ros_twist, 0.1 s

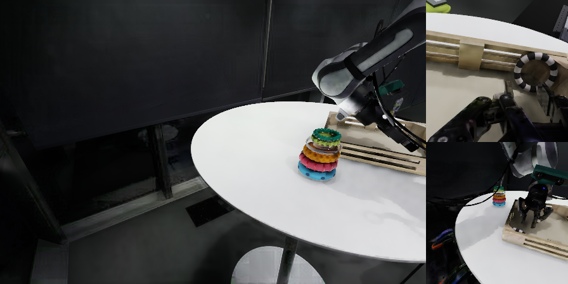R 449 -188 49, -80 -26 -54, -43 88 21, 35. Camera 284 561 360, 77 -43 -47, -51 -86 -4

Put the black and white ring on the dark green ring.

twist: {linear: {x: 0.000, y: 0.000, z: 0.000}, angular: {x: -0.02, y: 0.00, z: 0.01}}
gripper: {position: 0.035}
